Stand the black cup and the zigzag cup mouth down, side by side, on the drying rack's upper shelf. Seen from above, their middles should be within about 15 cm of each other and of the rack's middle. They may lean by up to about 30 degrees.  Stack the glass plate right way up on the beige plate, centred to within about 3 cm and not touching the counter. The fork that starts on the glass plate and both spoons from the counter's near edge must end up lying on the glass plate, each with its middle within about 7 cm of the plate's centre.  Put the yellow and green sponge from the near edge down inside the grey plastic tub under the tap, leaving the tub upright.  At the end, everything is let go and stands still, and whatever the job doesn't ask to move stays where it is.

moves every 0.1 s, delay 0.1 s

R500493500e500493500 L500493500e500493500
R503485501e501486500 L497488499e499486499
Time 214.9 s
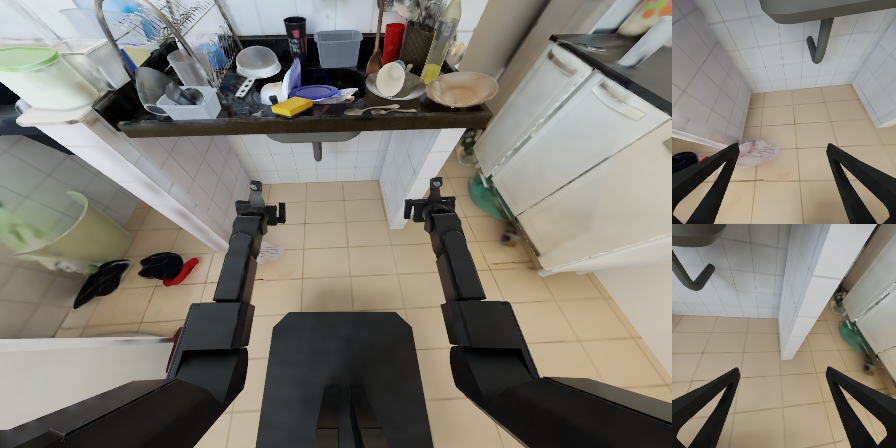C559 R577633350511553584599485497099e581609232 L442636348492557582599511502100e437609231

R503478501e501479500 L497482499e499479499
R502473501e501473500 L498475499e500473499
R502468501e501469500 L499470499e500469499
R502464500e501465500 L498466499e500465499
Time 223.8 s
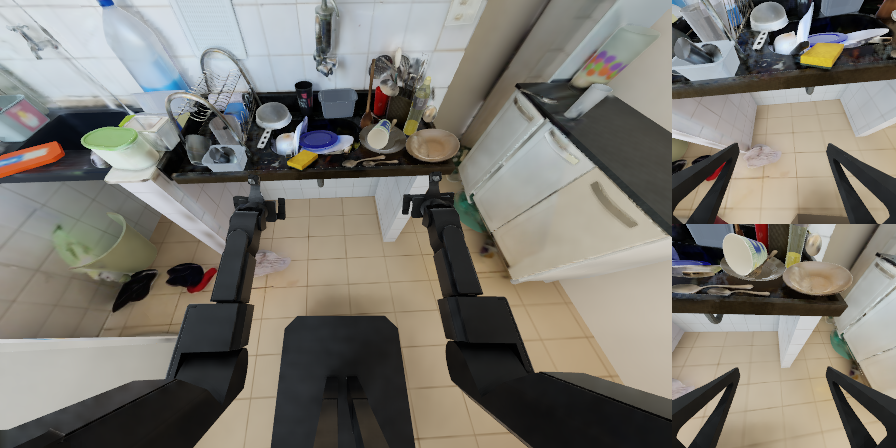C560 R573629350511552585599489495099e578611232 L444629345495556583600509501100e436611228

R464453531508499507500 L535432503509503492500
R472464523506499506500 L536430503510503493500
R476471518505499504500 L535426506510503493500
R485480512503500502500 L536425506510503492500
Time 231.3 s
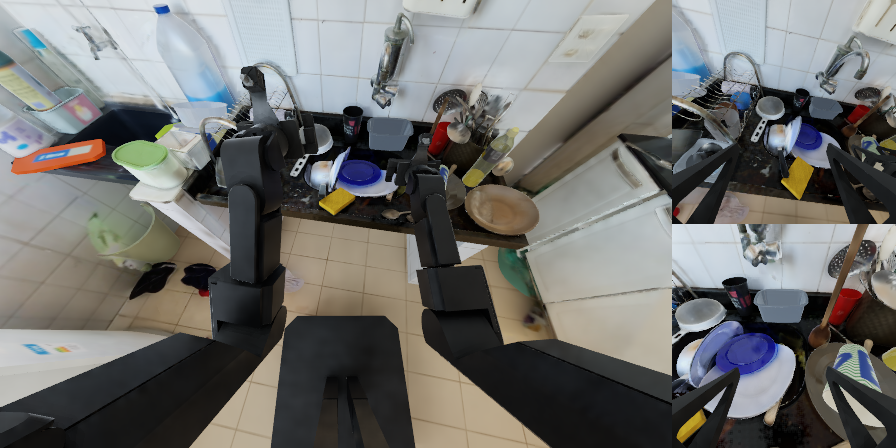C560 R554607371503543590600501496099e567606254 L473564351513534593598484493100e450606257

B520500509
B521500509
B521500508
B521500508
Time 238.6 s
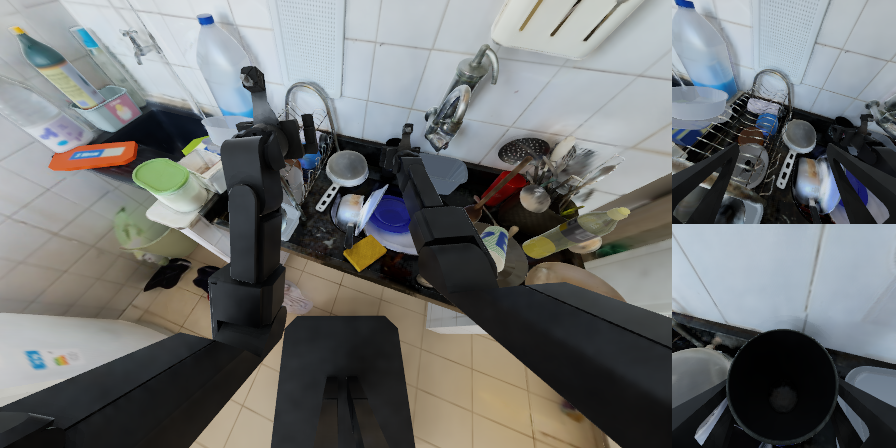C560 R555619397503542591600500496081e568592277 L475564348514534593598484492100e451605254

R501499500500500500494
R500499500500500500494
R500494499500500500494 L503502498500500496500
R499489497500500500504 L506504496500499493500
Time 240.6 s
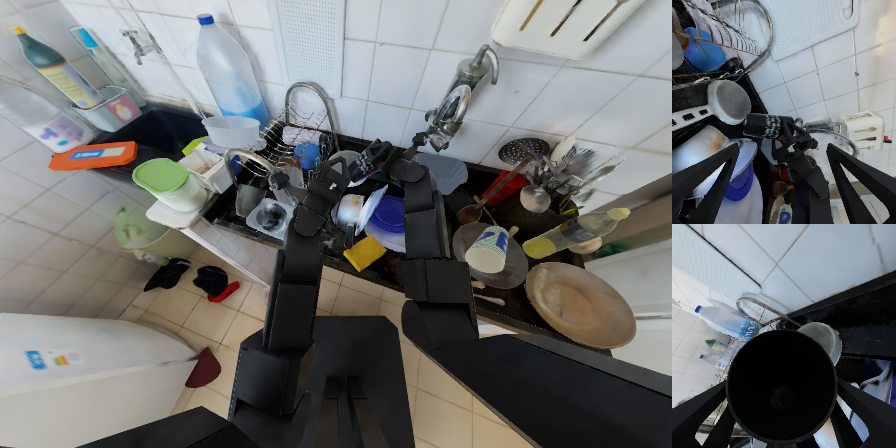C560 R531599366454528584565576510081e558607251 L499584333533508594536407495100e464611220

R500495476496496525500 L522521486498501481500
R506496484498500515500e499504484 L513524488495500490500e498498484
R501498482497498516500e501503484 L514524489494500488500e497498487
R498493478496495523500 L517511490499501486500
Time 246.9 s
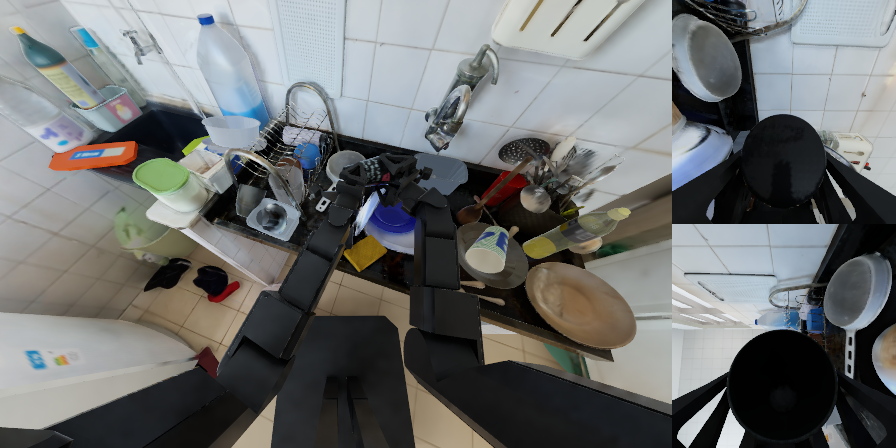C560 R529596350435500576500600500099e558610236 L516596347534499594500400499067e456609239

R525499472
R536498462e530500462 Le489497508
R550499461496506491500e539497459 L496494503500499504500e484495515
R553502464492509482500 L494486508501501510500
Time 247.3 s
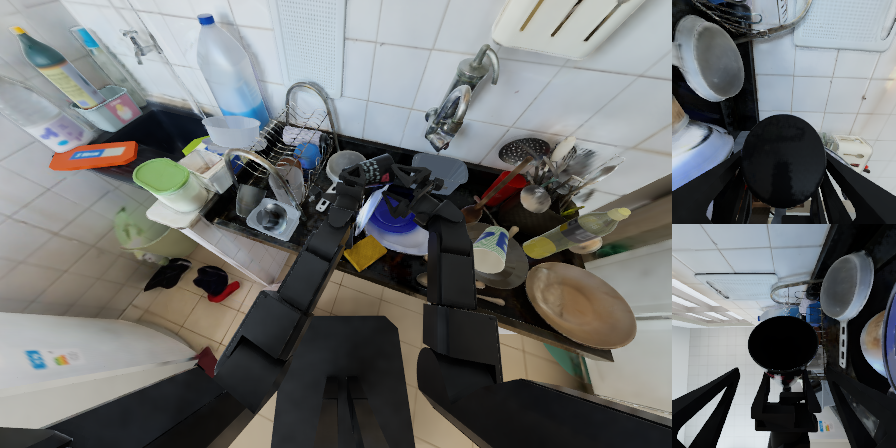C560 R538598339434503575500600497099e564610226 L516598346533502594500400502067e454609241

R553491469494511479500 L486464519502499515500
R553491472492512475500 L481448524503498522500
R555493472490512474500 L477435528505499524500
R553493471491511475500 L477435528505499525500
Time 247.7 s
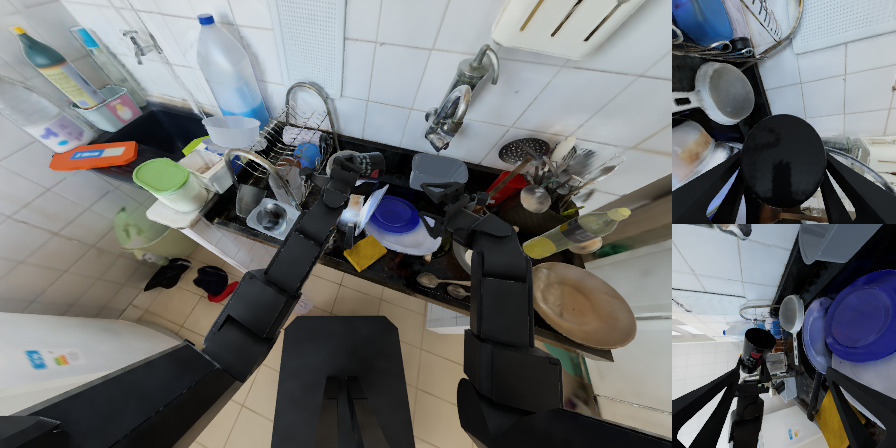C560 R560602326453535581530593477099e579607214 L508592354528516595530405507067e446604254

R551497471493508480500 L476443528504500526500
R549503471493505484500 L476451528502501526500
R554510471492506486500 L471462531498501528500
R555511471493505487500 L470469534495502529500
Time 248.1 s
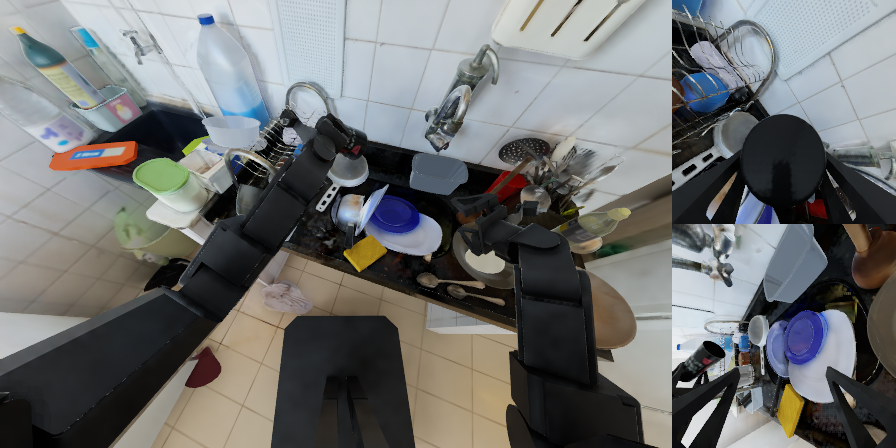C560 R581604315474556579550578462099e594601206 L497575365520528594565424508067e435588278

R555513471492505487500 L466475538494502531500
R557517470491505488500e516480472 L462481539493501532500
R554518473492504489500e512482475 L460485539493500532500e480422533
R552520473492506491500 L459487539492500531500e489426526
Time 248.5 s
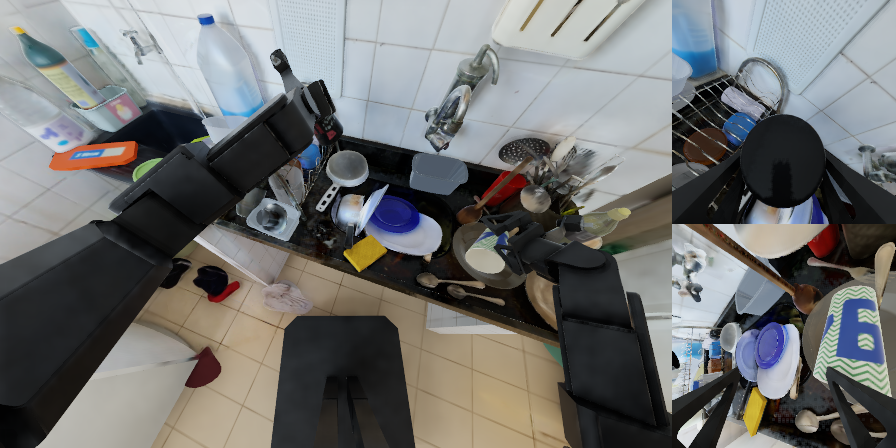C560 R601609304488566575561564453099e602593195 L484567379509545589591460511067e422559298

R544516477493505492500 L463496537492500524500
R537512481494504493500 L462500537495499518500
R525509488496503495500 L466511531495498509500
R519506491497503497500 L470516528495497503500
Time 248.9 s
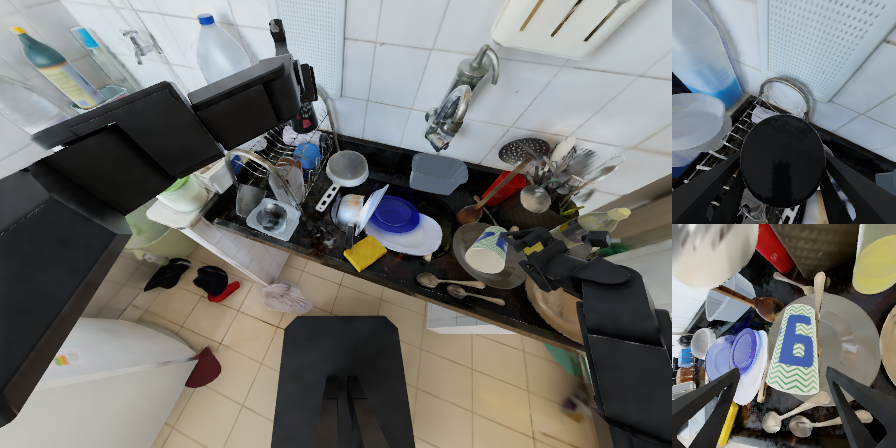C560 R615614296498572569565554446099e606588188 L473567393498554584599490510067e420539304

R511504495498502499500 L477514522496497500500
R508502497 L481509519497497500500
R506501498 L493504512
R506501498 L496499509
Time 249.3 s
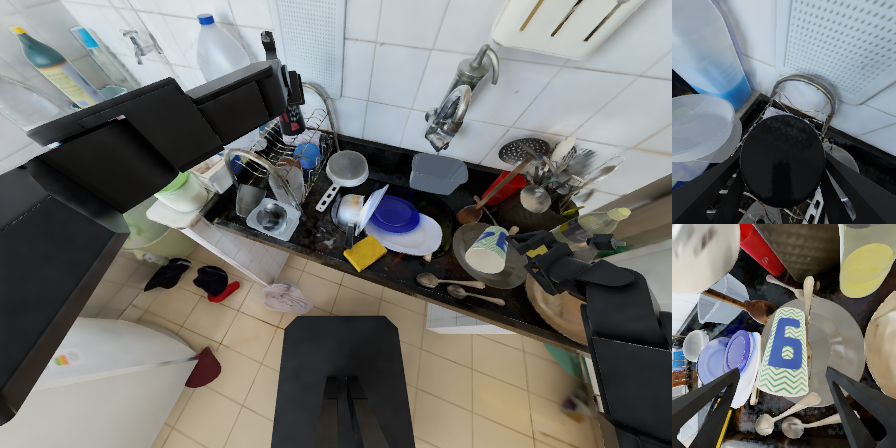C560 R617615295500573568565552445099e607587187 L463574400494560580599493513067e420538305

R506501498 L504496505
R505501498 L507494503
R504500498 L509493502
R503500498 L510493502
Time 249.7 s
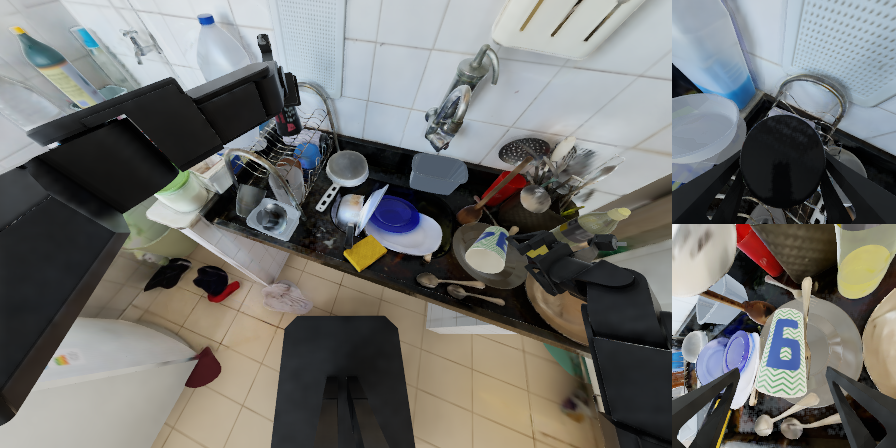C560 R618615295500573568565552444099e607587187 L460576401492560579599494514067e420538305

R502500499 L510493502
L510493502
L509494501
L507497500
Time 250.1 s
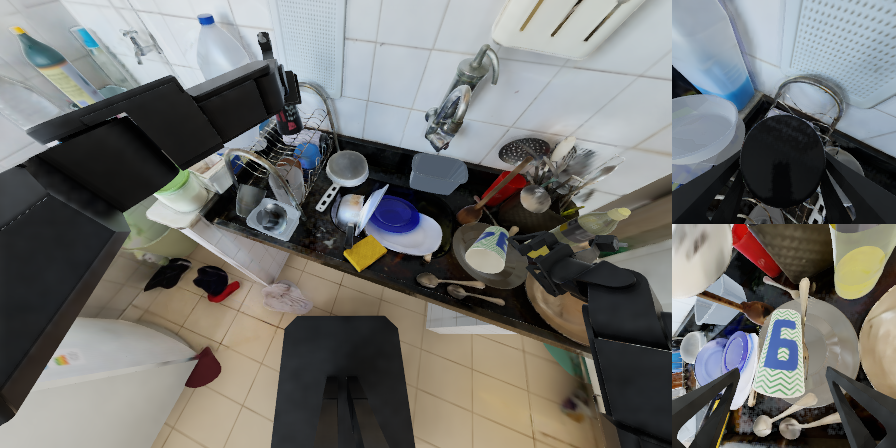C560 R619616295501573568565551444099e607587187 L461574402493560580599493514067e420538305

L503498500
L502498500
L502498500
L502498500
L501499500
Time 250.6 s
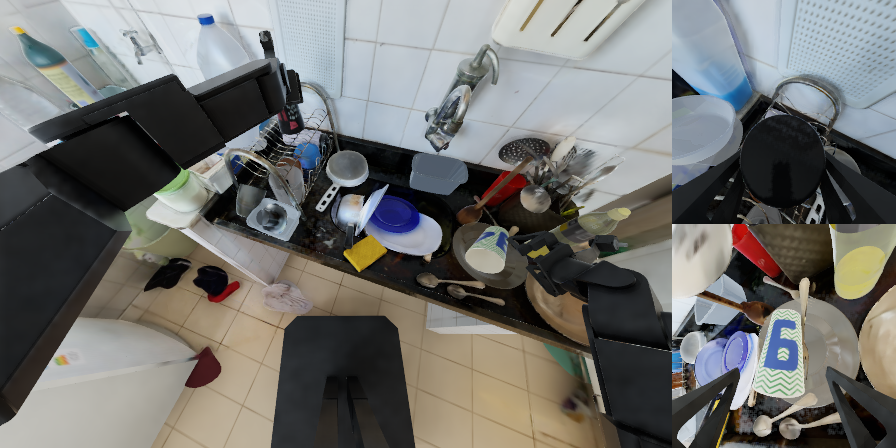C560 R619616295501573568565551444099e607587187 L462574402494560580599493513067e421537305

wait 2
L500500500
L500502500
L500506500
L500510499
L499513498
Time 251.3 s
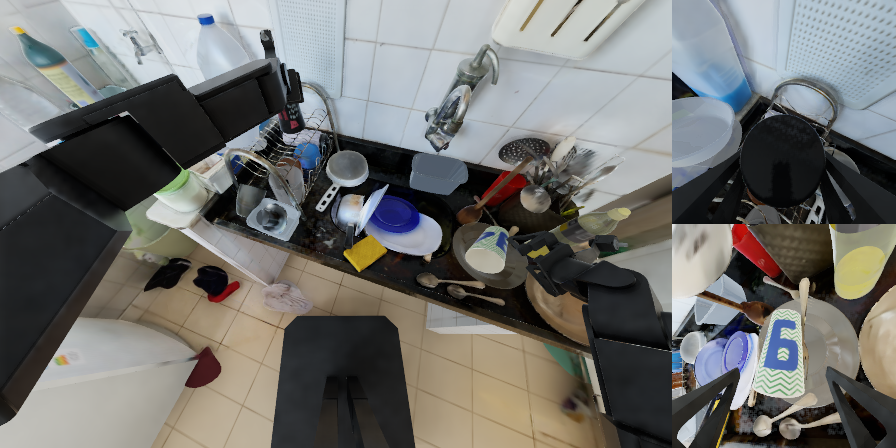C560 R619616295501573568565551444099e607587187 L463574402494558581599492513067e421537305

L499513498
L499514498
L499515497
L498515497
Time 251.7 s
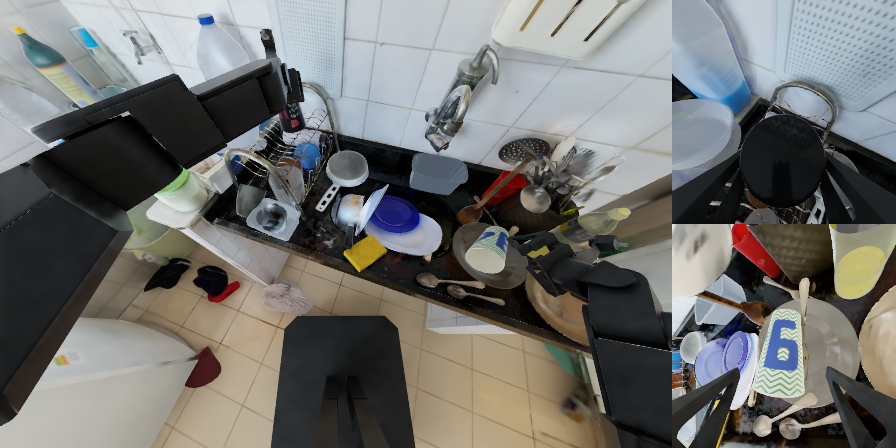C560 R619616295501573568565551444099e607587187 L463573403494557582599492512067e421538305

L498514496
L498513496
L498513497
L499513497
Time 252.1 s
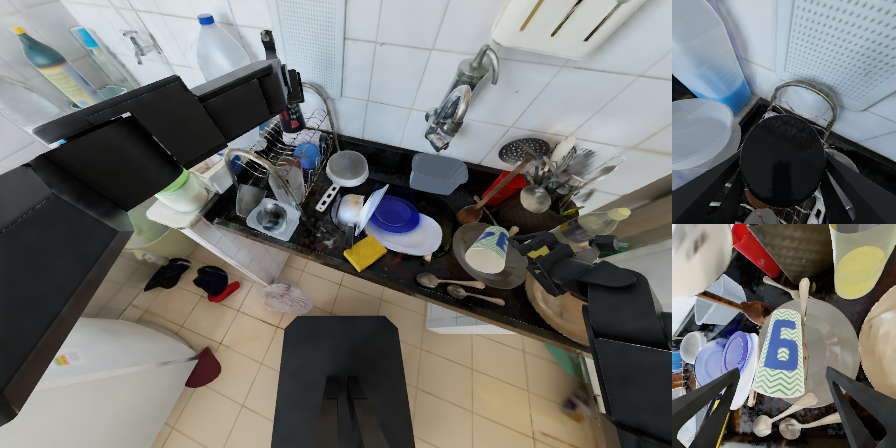C560 R619616295501573568565551444099e607587187 L463574403494558581599492512067e422538305

L498510497
L499504498
hold
hold
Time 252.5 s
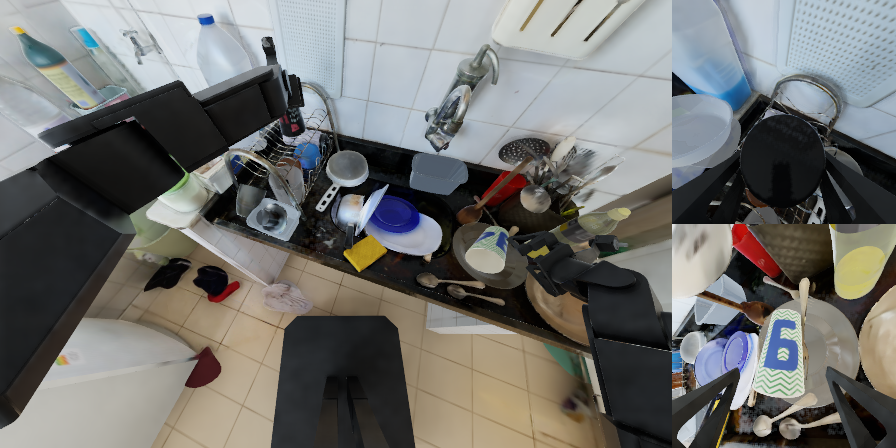C560 R619616295501573568565551444099e607587187 L463577402494559581599492513067e422539305

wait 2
L500501499499501500525
L500501499499501500525
L498499500500500501516
L498496501
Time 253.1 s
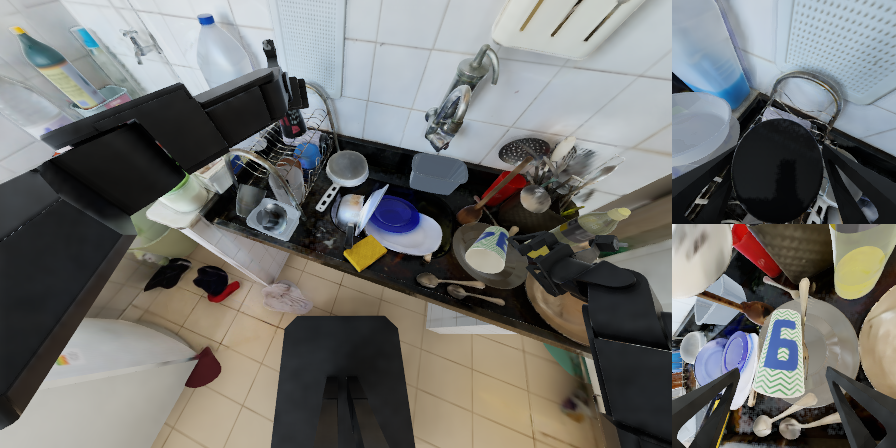C560 R619616295501573568565551444099e607587187 L463578402495559580599492513090e422540305

L498495502
L498495502
L498495501
R500501504497500501500 L499492496
R501504509493500502500 L501489491
R502507522487499503495 L504480479
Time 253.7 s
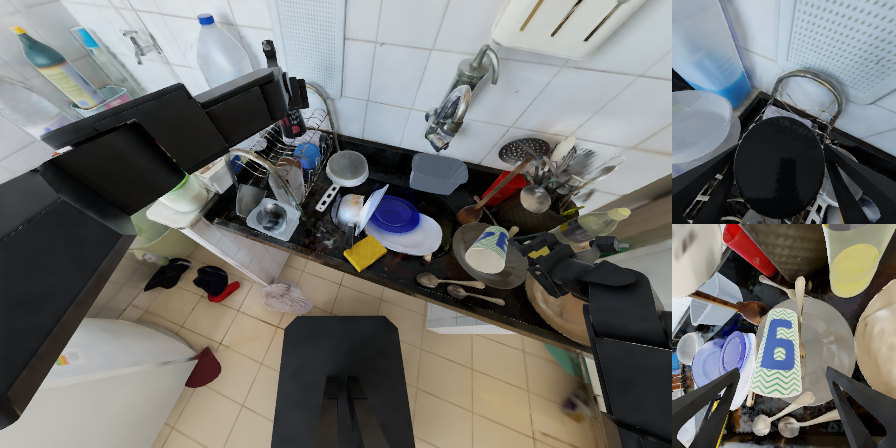C560 R620617294501576565563550441099e608587190 L464578401494560580599492513091e421539305

R500512529482498505495 L499472470
R501516530488498503500 L498465464
R502521524495499501500 L499460462503502500500
R497527513496500502500 L489463457506509500500
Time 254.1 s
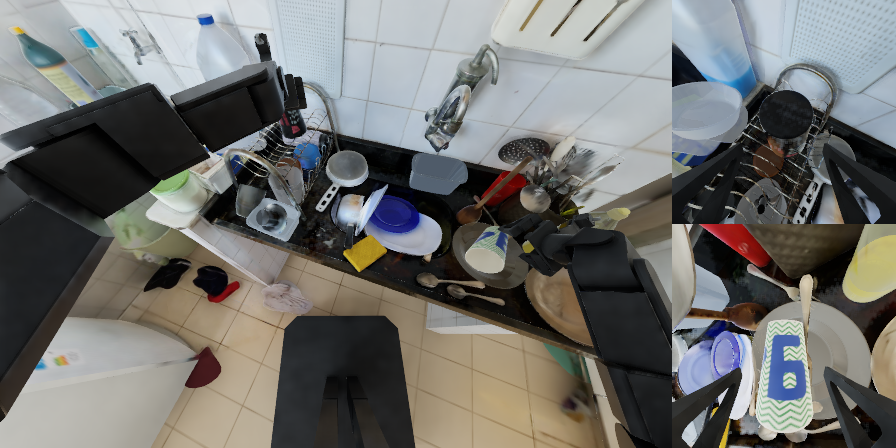C560 R621621305496586551563541434094e618585206 L462571388493562578598492515091e412537301

R496526510 L479468452508515502500
R494520510 L460477445508515502500
R491519507 L458484442508516502500e433502430
R491514505 L457490438506516501500e438501421
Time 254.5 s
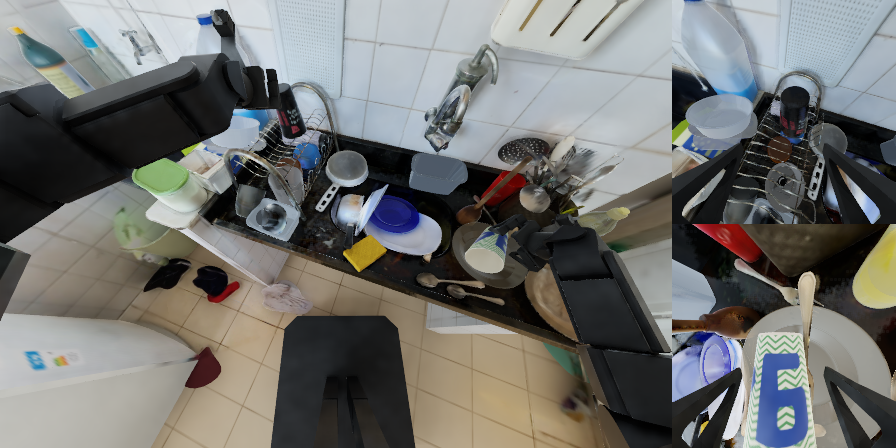C560 R622629309497588548563539433094e617587211 L453559370507553585600494495091e392532285

R491509505 L458489439506516501500
R492505503 L457484445506513502500
R491504502 L459485449505511502500
R491504501 L468490459504509502500
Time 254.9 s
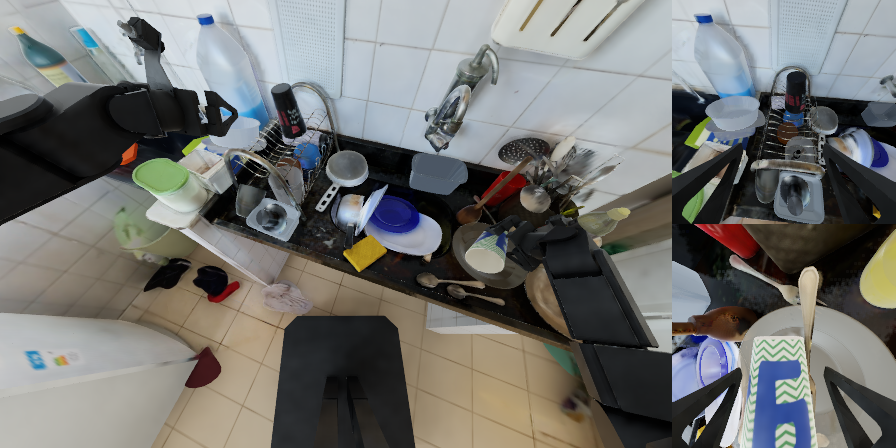C560 R622631310497588548562539432094e617587212 L437555347527546585596496471091e372527254

R491503501 L471493467503506503500
R491503501 L483496478502504501500
R491503501 L487498485501502501500
R494502502 L496500492
